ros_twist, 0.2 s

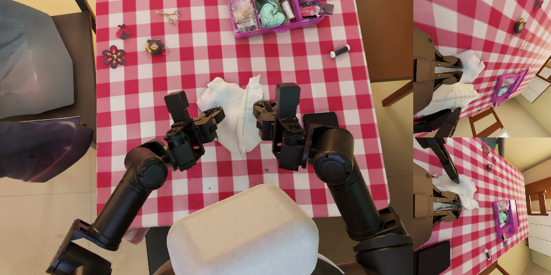R 429 -172 102, 66 1 -75, -7 -99 -8, 9. L 449 -53 37, 56 -48 -68, -12 -86 50, 6. Camera 143 28 1093, 21 -3 -98, -15 -99 0

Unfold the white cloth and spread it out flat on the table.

right_twist: {linear: {x: 0.000, y: 0.000, z: 0.000}, angular: {x: 0.00, y: 0.00, z: 0.00}}
right_gripper: {position: 0.000}
left_twist: {linear: {x: -0.002, y: 0.002, z: 0.003}, angular: {x: 0.00, y: 0.00, z: 0.00}}
left_gripper: {position: 0.006}
